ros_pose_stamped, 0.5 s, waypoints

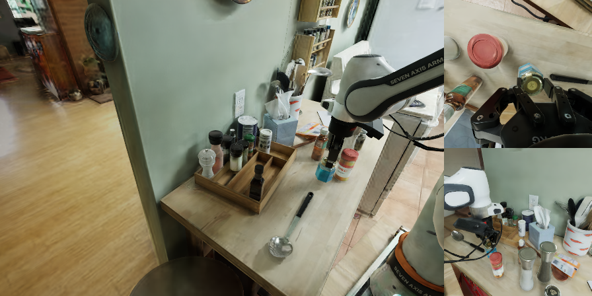R 329 -142 112, 0 1 -100, -44 90 1, 48. Camera 40 527 592, 67 -48 -56, -58 -81 0
pose: {position: {x: 0.3289, y: -0.1424, z: 0.1121}, orientation: {x: -0.224, y: 0.974, z: 0.006, w: 0.000}}
gripper: {position: 0.0479}

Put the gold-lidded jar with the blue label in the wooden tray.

pose: {position: {x: 0.4988, y: -0.1225, z: 0.1565}, orientation: {x: 0.066, y: 0.998, z: -0.002, w: -0.001}}
gripper: {position: 0.0082}
